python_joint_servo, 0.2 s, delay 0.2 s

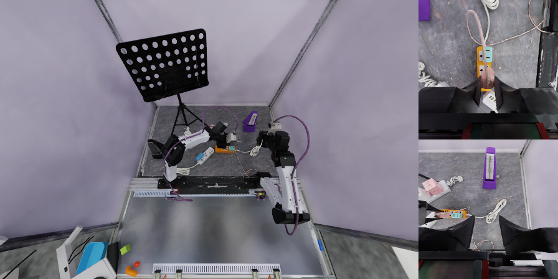R joints -2 39 51 -42 -1 0, 235 -304 249, 86 0 -51, -1 -100 -1, 63. L joints -49 110 83 -31 26 35, 254 -79 105, -3 -65 -76, -100 4 1, 27. Camera -151 35 941, 48 0 -88, 0 -100 -1
right.servo_j([-0.030, 0.678, 0.884, -0.736, -0.016, 0.008])
right.gripper.move(0.063)
left.servo_j([-0.864, 1.919, 1.447, -0.542, 0.453, 0.619])
left.gripper.move(0.027)

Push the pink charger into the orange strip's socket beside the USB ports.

right.servo_j([-0.034, 0.682, 0.920, -0.743, -0.023, -0.006])
left.servo_j([-0.868, 1.957, 1.440, -0.507, 0.442, 0.625])
left.gripper.move(0.014)
